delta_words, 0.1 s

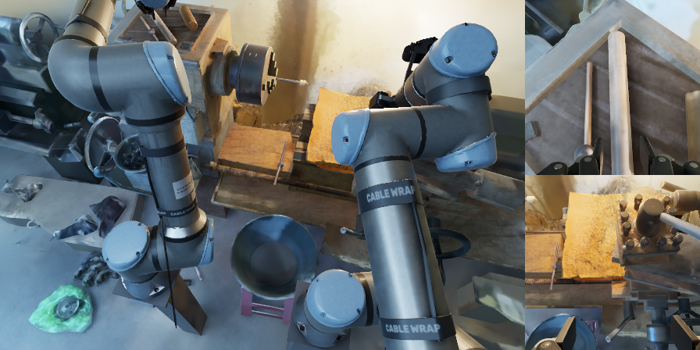R 312 539 526, 13 88 45, 97 -2 -24, 88. L -348 604 1069, -22 89 39, 88 1 48, 38. Camera 960, 0 83 56, 100 0 0

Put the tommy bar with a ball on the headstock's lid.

R open 1 L right 39 up 15 near 95 cw 8 close 7
